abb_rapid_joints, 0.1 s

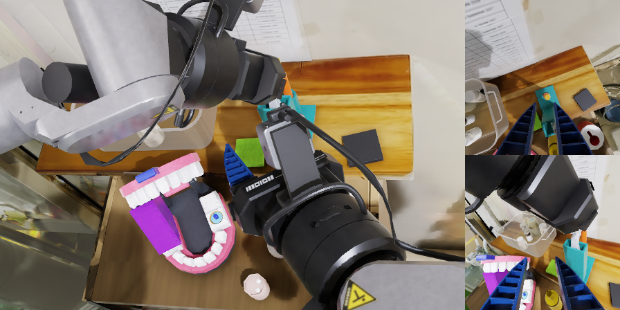R joints -89 -78 90 -142 1 43 24, 429 -13 165, 72 62 -31, 57 -79 -25, 39. L joints -111 41 -81 -77 -94 -67 -137, 540 -19 154, 50 -19 -84, -34 -94 1, 25. Camera 151 -195 717, 42 31 -85, 14 -95 -28
T_ROB_R: MoveAbsJ [-89.2,-77.9,89.5,-141.7,1.4,42.8,23.9], vmax, fine, tool0;
T_ROB_R: g_MoveTo 39.3;
T_ROB_L: MoveAbsJ [-111.2,40.9,-81.2,-77.4,-94.4,-66.9,-137.1], vmax, fine, tool0;
T_ROB_L: g_MoveTo 25.4;

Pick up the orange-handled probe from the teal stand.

T_ROB_R: g_MoveTo 39.8;
T_ROB_L: MoveAbsJ [-111.1,39.5,-82.0,-76.7,-95.3,-66.9,-138.6], vmax, fine, tool0;
T_ROB_L: g_MoveTo 26.0;
